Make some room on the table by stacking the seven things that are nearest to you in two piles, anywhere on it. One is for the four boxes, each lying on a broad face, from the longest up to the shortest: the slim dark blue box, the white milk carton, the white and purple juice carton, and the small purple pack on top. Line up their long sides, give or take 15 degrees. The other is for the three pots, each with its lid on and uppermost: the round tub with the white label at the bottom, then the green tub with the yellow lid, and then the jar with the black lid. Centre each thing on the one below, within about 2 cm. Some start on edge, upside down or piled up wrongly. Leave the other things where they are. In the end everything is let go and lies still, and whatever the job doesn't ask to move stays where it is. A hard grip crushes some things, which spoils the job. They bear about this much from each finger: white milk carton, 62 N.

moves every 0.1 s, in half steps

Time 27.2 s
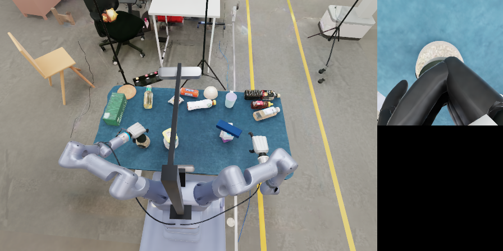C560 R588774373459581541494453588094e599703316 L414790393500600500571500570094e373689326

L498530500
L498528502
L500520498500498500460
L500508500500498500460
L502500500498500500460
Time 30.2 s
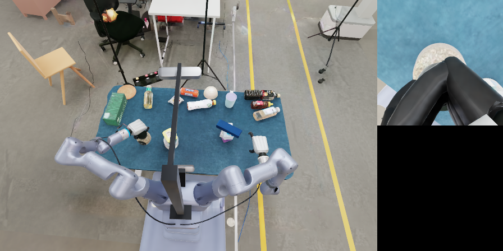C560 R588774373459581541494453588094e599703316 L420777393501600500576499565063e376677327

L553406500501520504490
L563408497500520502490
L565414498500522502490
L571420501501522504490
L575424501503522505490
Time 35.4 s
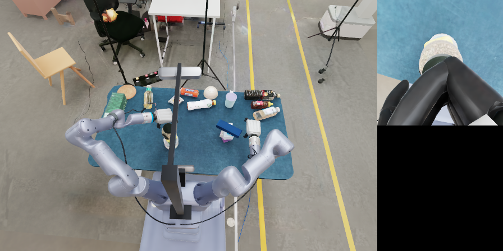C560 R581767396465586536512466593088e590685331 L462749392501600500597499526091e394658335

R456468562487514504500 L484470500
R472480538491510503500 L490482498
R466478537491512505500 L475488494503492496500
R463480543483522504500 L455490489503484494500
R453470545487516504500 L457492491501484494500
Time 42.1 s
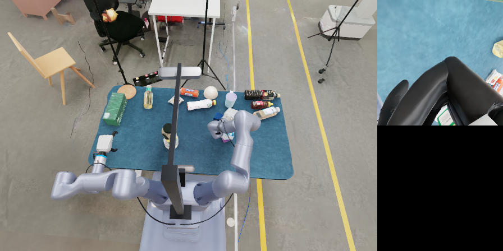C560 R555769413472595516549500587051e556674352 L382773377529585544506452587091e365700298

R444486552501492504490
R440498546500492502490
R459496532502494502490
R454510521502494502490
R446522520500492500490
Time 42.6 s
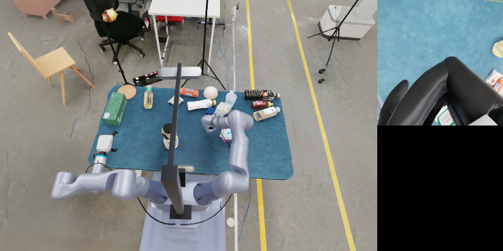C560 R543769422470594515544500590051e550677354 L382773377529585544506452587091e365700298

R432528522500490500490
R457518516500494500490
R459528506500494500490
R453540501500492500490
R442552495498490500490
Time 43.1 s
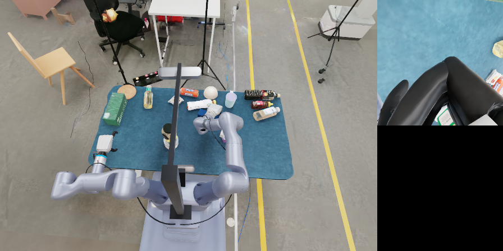C560 R530778424469594513538500593051e542685357 L382773377529585544506452587091e365700298

R462532498
R469536491500496500490
R468548487502494500490
R461562478500492500490
R478542487
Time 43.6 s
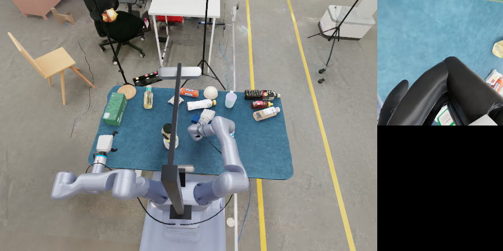C560 R520789421467594511533500594051e535695358 L382773377529585544506452587091e365700298

R486542484500496498490
R487554480
R484564469498496500490
R489544478
R496536487
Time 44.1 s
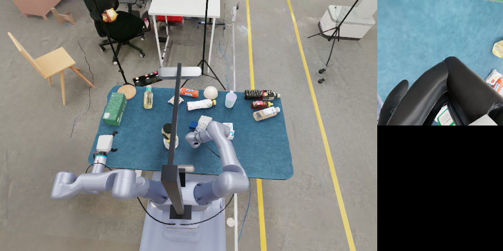C560 R517801417467594510530500595051e532705357 L382773377529585544506452587091e365700298

R498534490
R500534488
R499526492
R501520494
R499512496
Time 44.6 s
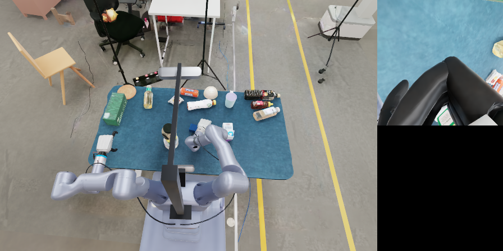C560 R516807414467594511530500595051e530711356 L382773377529585544506452587091e365700298

R501512496
R500514498
R500516498
R500516498
R500514498
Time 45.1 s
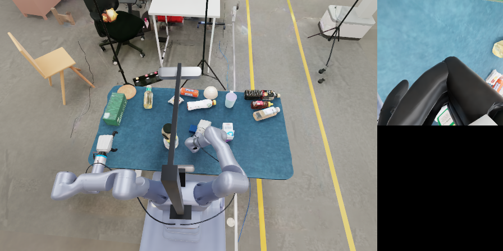C560 R516810414468594511530499595051e529713356 L382773377529585544506452587091e365700298

R501510496
R500500500500500500490
R500500500
hold
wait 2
R500502500500500500539
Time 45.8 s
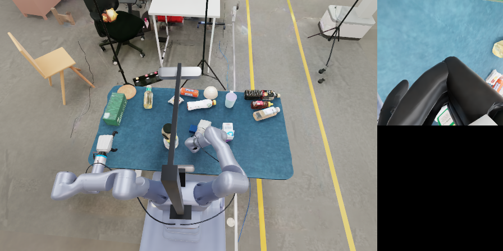C560 R516810414468594512531499595052e529713355 L382773377529585544506452587091e365700298

R500502500500500500539
R500500498500500500528
R500500498500500500506
hold
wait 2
R500486500
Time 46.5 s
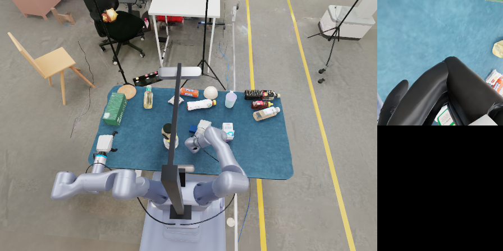C560 R516810414468594511531499595080e530713356 L382773377529585544506452587092e365700298

R498474500
R498456502
R498446502
R503444507500504500500
R506448511500508500500
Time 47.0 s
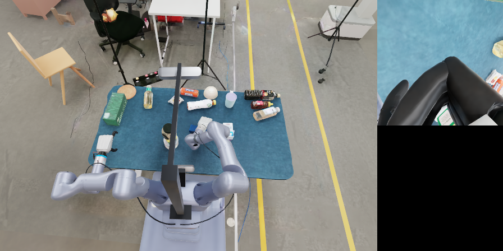C560 R517799415468594512532499595080e532705358 L382773377529585544506452587092e365700298

R519460523502518502515
R529472533504524503515
R542476531506532503508
R547478525505538505500
R548478515503540505500
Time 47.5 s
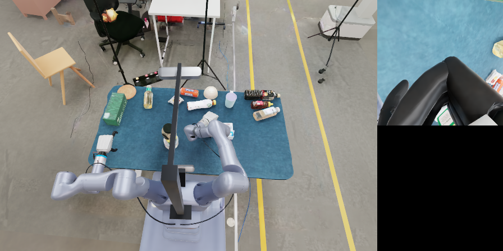C560 R527792421471593523556498583092e532703358 L382773377529585544506452587092e365700298

R549474511504538503500
R548472505504538503500
R546470501504538503500
R527482498502522502500
R523484495502520502500
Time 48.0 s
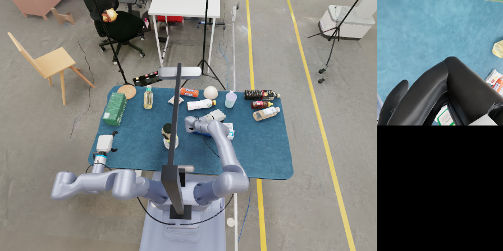C560 R538786421477592532577497563092e531703358 L382773377529585544506452587092e365700298

R528482492502524502500
R529480494504524503500
R514490498502514502500
R512490498502512500500
R513490494502512500500
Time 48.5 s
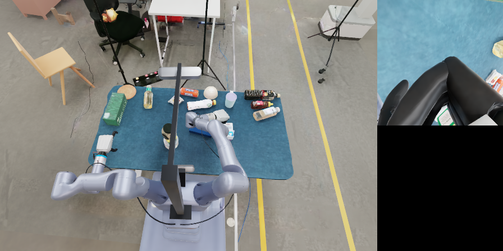C560 R544782420482591537586497550092e530703358 L382773377529585544506452587092e365700298

R511492492500512502500
R511492494502510502500
R510490498502510500500
R511494496500510500500
R509494495502510502500
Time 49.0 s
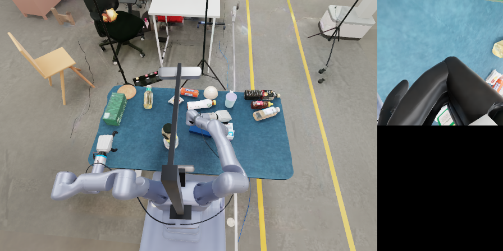C560 R547781419485591540591497542092e530703358 L382773377529585544506452587092e365700298

R505496495500506502500
R502496498
hold
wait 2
R516492490502514502500
R532486479504528503500
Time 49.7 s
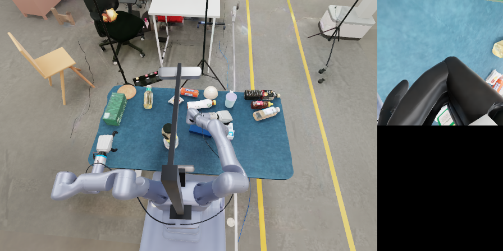C560 R549779417487590541594498535092e530703358 L382773377529585544506452587092e365700298

R539486471504534501500
R535490469502534502500
R530500464502534502500
R528508460504534503500
R521528453504528503500
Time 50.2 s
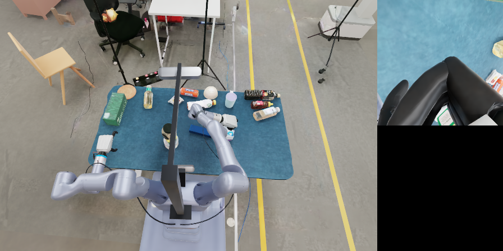C560 R558778408499588547600499505092e529706357 L382773377529585544506452587092e365700298

R522544451502526502500
R510552461498514502500
R504550474
R500540488
R499532494
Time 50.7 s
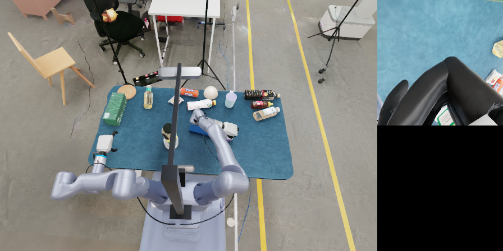C560 R560789401502588547600500495092e530712356 L382773377529585544506452587092e365700298

R500516500500498500460
R502506500500498500460
R502502502500500500460
R500500502500500500460
R500500500500500500460
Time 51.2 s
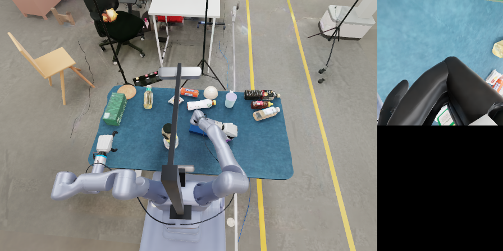C560 R560791401502589546600500496061e530713356 L382773377529585544506452587092e365700298

R500500500500500500460
R500488502
R498474502
R493460503500490498490
R493452505500480498490
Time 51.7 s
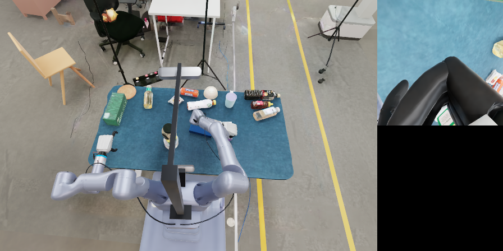C560 R558786401499589546600501501061e533709357 L382773377529585544506452587092e365700298

R497468504500486498490
R504486503
R504496501
R504496501
R504494501
R504494503
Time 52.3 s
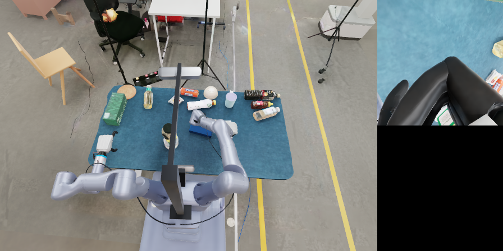C560 R558784401497589546600500505061e536706358 L382773377529585544506452587092e365700298

R504496503
R502496502
hold
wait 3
R487488504500484500490
R474476508500468500490
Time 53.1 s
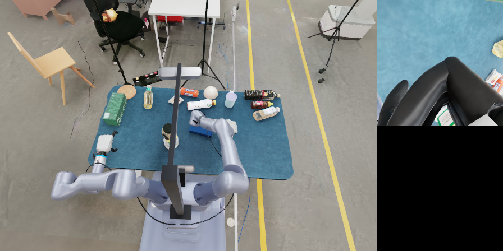C560 R556782402494588547599500512061e538704358 L382773377529585544506452587092e365700298

R468476509500462500490
R464482509500464500490
R460490510498464500490
R458492512498462500490
R453496513500462502490
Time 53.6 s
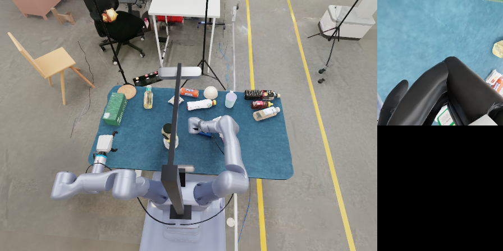C560 R546778405480589542590500544061e542697358 L382773377529585544506452587092e365700298

R453498513500462502490
R453502513500462500490
R453504513500462500490
R452510511498462500490
R452512511500462500490
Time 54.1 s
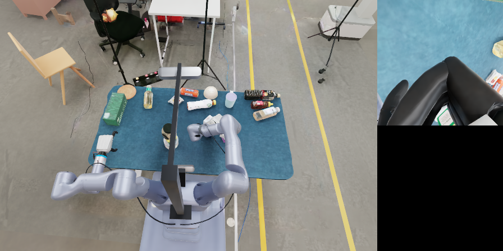C560 R534779409467588533570499572061e544695358 L382773377529585544506452587092e365700298

R454518511500462502490
R456522511498464502490
R460528510498464500490
R460532510500462500490
R465548505498464500490
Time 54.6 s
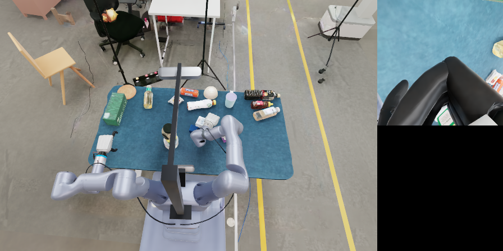C560 R523785413458588520541499591061e546696358 L382773377529585544506452587092e365700298

R471554502498468500490
R482544499498478502490
R492536501498492502490
R496534499
R496532497
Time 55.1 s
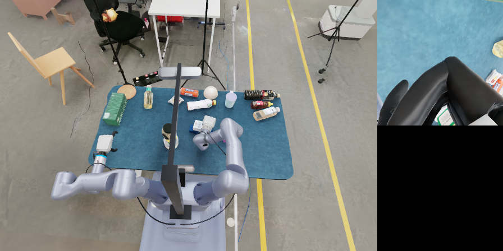C560 R520795413455588514530500596061e546702358 L382773377529585544506452587092e365700298

R496526497
R498520500
R498512500
R500512498
R500516498
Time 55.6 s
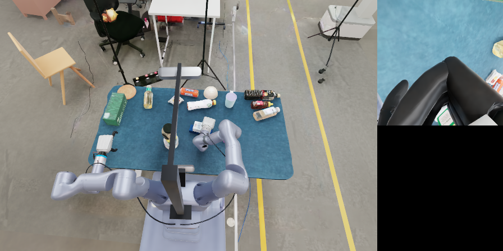C560 R519798413455588514529500596061e545706358 L382773377529585544506452587092e365700298

R498518498
R498518498
R500512498
R500506498
hold
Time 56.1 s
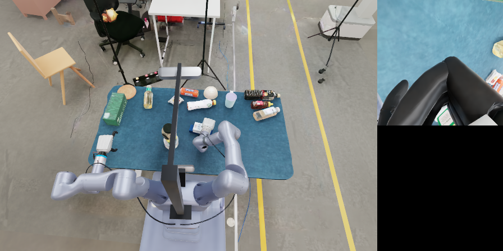C560 R519801413455588514530500596061e545708357 L382773377529585544506452587092e365700298

hold
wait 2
R498502498500500500540
R500502498500500500540
R500502500500500500529
R501504496498500500508
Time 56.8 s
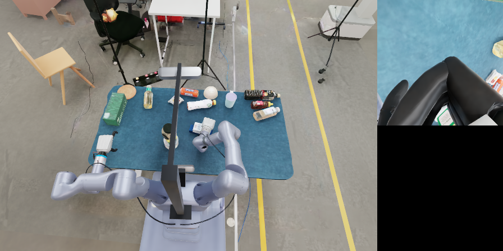C560 R519801414455588514530499595091e545708357 L382773377529585544506452587092e365700298

R501504496
R499504496
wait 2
R500488498
R500474498
R500454502
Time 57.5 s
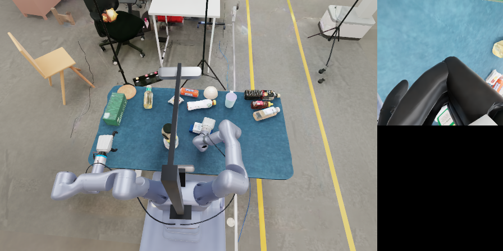C560 R519798413455589513529501596092e546705357 L382773377529585544506452587092e365700298

R500444502
R508446501
R518452499
R538472492500504498500
R554488488499504496500
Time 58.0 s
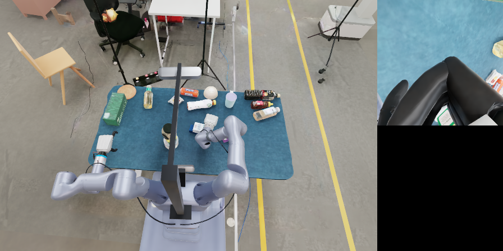C560 R524787412456589514530500595092e551696357 L382773377529585544506452587092e365700298

R567496484497504493500
R573492485499504494500
R565494486499504494500
R567490486499506494500
R569488484499506494500
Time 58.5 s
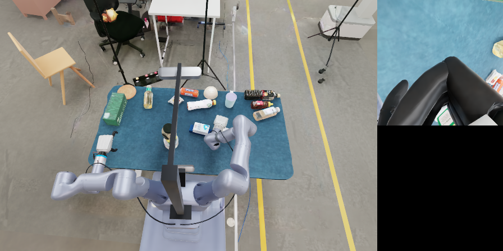C560 R541786408461591514534500594092e560692355 L382773377529585544506452587092e365700298

R567488484499504494500
R563496485497504493500
R559502487497504495500
R553504486499504496500
R542504488
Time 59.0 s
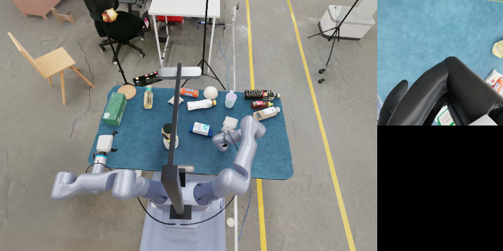C560 R555785404466593513537500593092e567689351 L382773377529585544506452587092e365700298

R528512492499502496500
R517518496
R512518498
R512516498
R510514498500502498500
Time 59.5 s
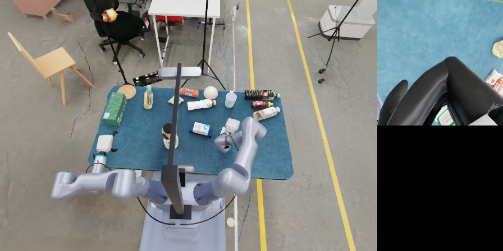C560 R559789403468594513538500593092e569692351 L382773377529585544506452587092e365700298

R508514499
R510512500
R512512500
R508506499
R504502501
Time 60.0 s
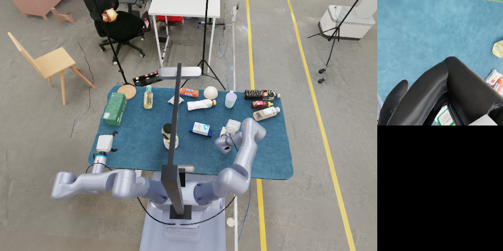C560 R560791403468594513538500592092e569694351 L382773377529585544506452587092e365700298

hold
hold
R504524501
R506546499
R505536495
R502524498
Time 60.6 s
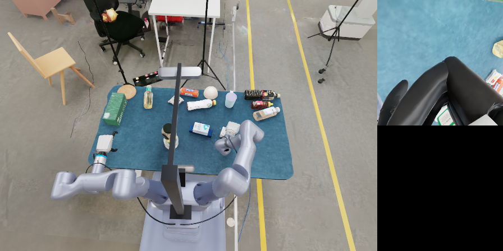C560 R561798403468594513538500593092e569699351 L382773377529585544506452587092e365700298

R502524502
R502520498498502500460
R502506498498502500460
R502498502500502500460
R500498502502500500460
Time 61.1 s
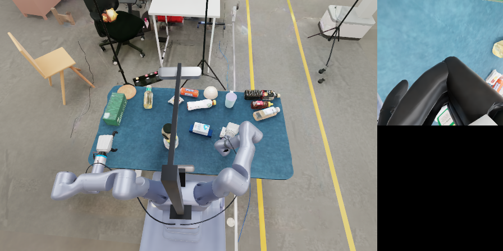C560 R561801403468594513539501592061e568702351 L382773377529585544506452587092e365700298

R500498502502500498460
R502498502500500498460
R502488502
R500474502
R493460503
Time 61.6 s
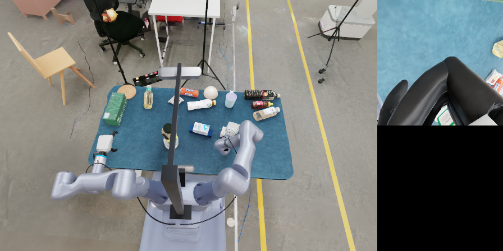C560 R561798402469594512539501592061e568700351 L382773377529585544506452587092e365700298

R489454504
R493470505
R497488504
hold
hold
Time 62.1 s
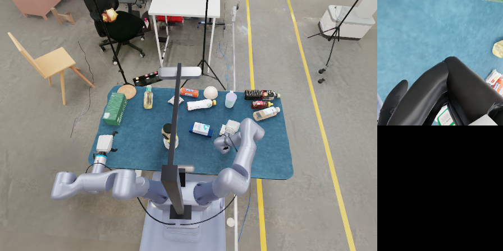C560 R560793403469594513539501592061e568695352 L382773377529585544506452587092e365700298

hold
hold
hold
R477472507500496500490
R453446513
R428436523502494502490
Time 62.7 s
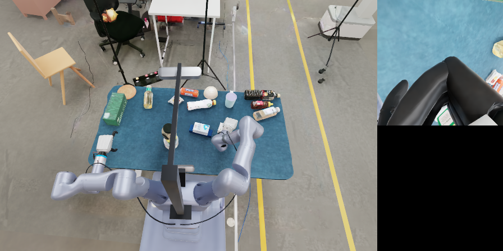C560 R553786405469594512537501593061e565691353 L382773377529585544506452587092e365700298

R415444524502494502490
R418460522
R428472519502496500490
R437480517
R434486518500496502490
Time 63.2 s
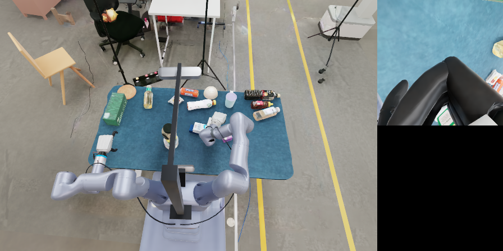C560 R535777410468594511533500594061e553686356 L382773377529585544506452587093e365700298

R430494520
R431498518500496502490
R437520515
R450536513502496500490
R458542508
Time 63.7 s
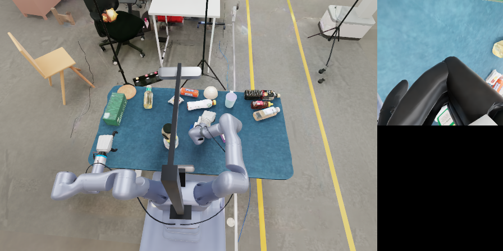C560 R519781413467594510530500595061e543691358 L382773377529585544506452587093e365700298

R475526506
R489524504
R497528504
R498530500
R498524500
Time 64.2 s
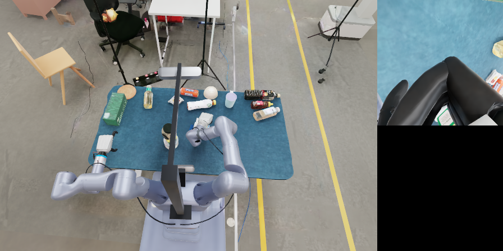C560 R517787414467594510529500596061e539697358 L382773377529585544506452587093e365700298

R498520502
R500518502
R502518500
R502516500
R502516500
